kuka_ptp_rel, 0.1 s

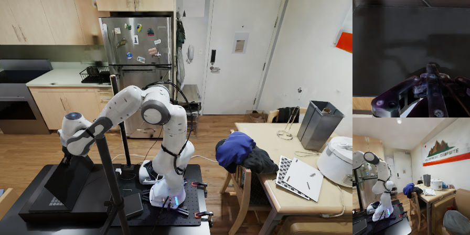R joints 131 -2 44 -132 5 153 -10, 52 600 261, 2 38 -93, -100 0 -2, 2. Camera -669 11 1017, 84 -3 -54, -3 -100 0

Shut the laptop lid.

PTP_REL {A1 0.94, A2 3.00, A3 -0.81, A4 2.09, A5 -4.67, A6 0.25, A7 3.38}
GRIP(1.7)
